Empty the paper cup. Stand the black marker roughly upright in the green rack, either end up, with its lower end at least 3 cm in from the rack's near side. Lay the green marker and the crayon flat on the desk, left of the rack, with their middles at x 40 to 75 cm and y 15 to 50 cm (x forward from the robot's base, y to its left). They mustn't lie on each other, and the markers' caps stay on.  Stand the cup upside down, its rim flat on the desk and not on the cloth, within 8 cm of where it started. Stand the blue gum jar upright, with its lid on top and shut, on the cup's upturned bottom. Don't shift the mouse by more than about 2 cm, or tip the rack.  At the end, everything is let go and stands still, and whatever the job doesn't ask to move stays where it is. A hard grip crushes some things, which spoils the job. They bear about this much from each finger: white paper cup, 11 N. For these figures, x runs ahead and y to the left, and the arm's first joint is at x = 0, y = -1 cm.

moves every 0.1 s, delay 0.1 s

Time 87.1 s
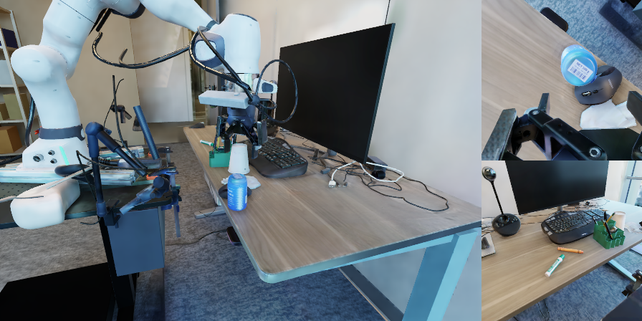C520 R502556412499600499417500556088e406439463

R498500501
R498501501
R498501500
hold
hold
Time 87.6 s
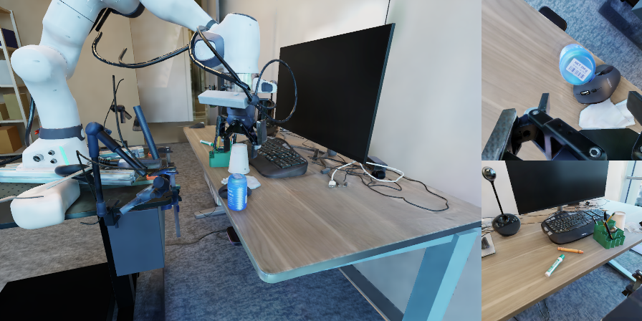C520 R502556413499600500417499556088e406439463

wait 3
R499509494
R497519489
R496533486
R498545484
R501552487
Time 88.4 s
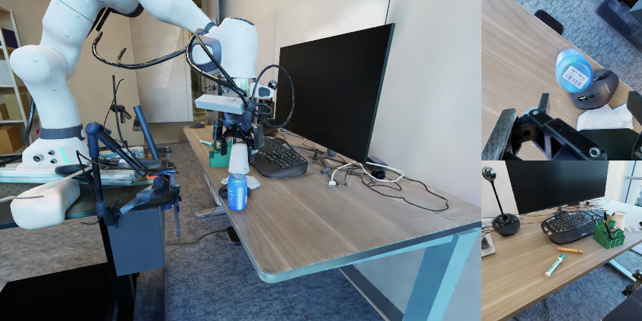C520 R499560411498600501417498556088e406440461

R505556491
R507551494
R508545495
R509535495
R510528494
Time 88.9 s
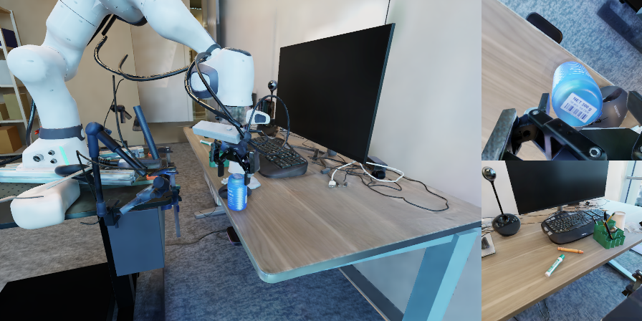C520 R497576410497600501417497556088e412446460

R511519494
R512513493
R512510493
R512508493
R511508494
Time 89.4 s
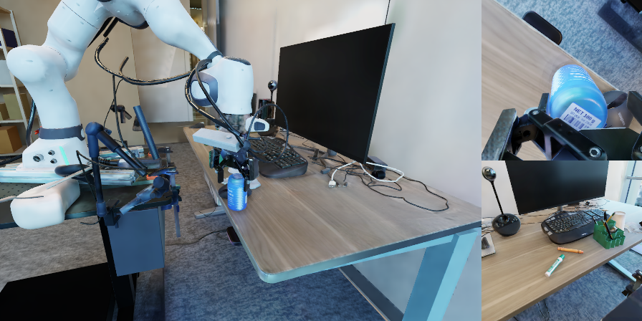C520 R497580410497600501417497556088e413448460

R511509494
R509509494
R506507495
R504504497
R502501498
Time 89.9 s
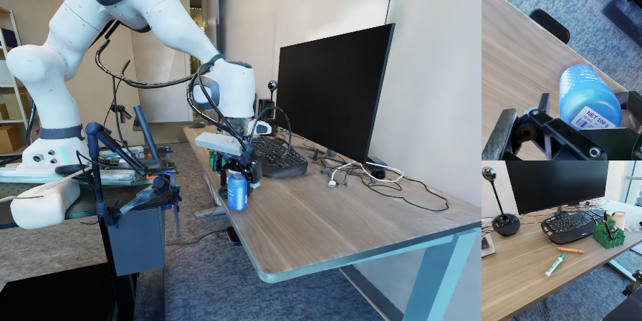C520 R499582409499600500417499556088e415450459

R500498500
R499497500
R498497500
R497497500
R497497500
R498498501
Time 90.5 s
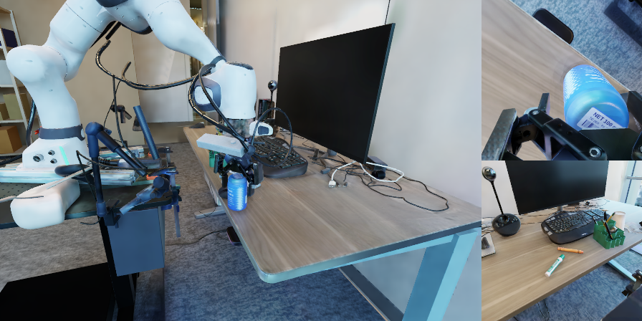C520 R500582408499600500417500556088e416451459

R498498502
R498498502
R498498502
R498498502
R498498502
R497498502
R497499502
R497500502
R497500502
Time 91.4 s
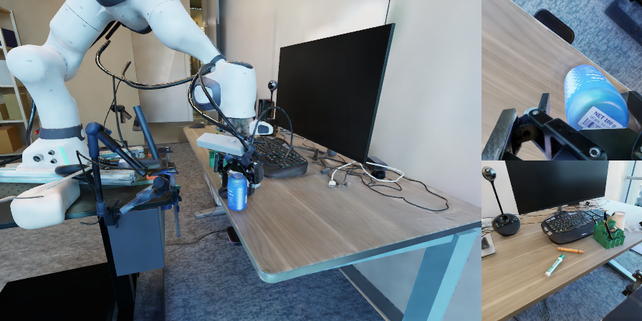C520 R500582408500600500417500556088e415451459

R497500502
R498500501
hold
hold
hold
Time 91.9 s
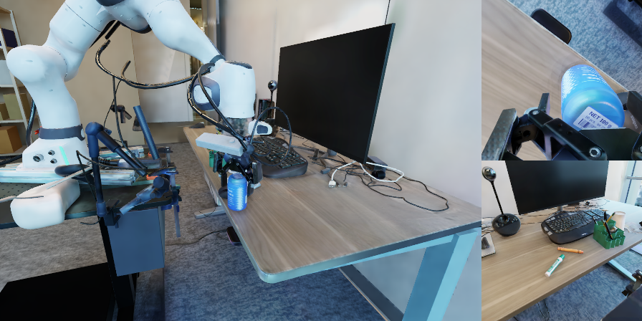C520 R500582409499600500417499556088e415451460

hold
R500500500500500500460
R500500500500500500460
R500500500500500500460
R500500500500500500460
R500500500500500500460
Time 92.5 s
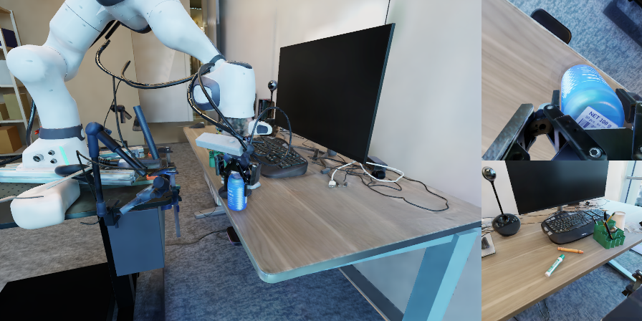C520 R500582409499600500417499556062e415451460

R500500500500500500460
R500500500500500500460
R500500500500500500460
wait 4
R500488500
R500476500
R500459503
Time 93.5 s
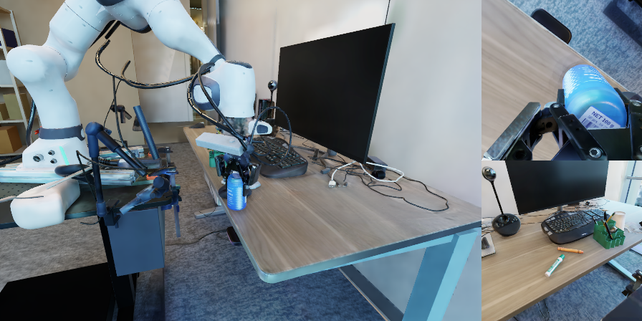C520 R500581409500600500417500556056e414450460

R499447506
R498439522
R498436536
R497443556
R497450570
